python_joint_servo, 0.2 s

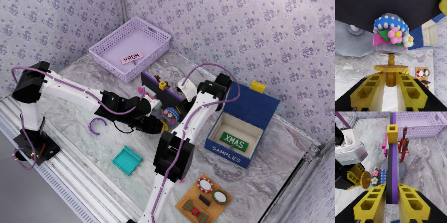R joints 12 130 127 -76 -45 -74, 439 -91 173, -2 72 -69, 100 0 -2, 18. L joints -53 108 74 -15 -10 -61, 332 -66 102, 54 -40 -74, 7 -85 52, 18. Camera -68 -481 1057, 42 38 -82, 67 -74 -1
right.servo_j([0.211, 2.268, 2.213, -1.328, -0.788, -1.294])
right.gripper.move(0.018)
left.servo_j([-0.924, 1.883, 1.294, -0.256, -0.170, -1.066])
left.gripper.move(0.018)

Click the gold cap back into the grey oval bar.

right.servo_j([0.209, 2.268, 2.222, -1.319, -0.791, -1.296])
left.servo_j([-0.930, 1.875, 1.283, -0.245, -0.180, -1.072])
left.gripper.move(0.000)
